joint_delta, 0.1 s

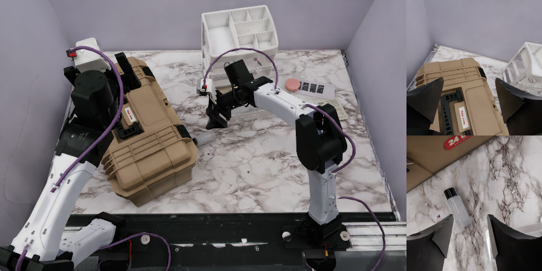R joints 29 119 93 -32 -43 -45, 380 15 92, 0 79 -62, 100 -4 -6, 56. L joints -19 59 68 -15 -28 -14, 343 264 384, 98 16 -8, 17 -97 18, 87. Camera -165 41 952, 49 -1 -87, -2 -100 0

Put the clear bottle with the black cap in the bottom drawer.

R527569622311434298501
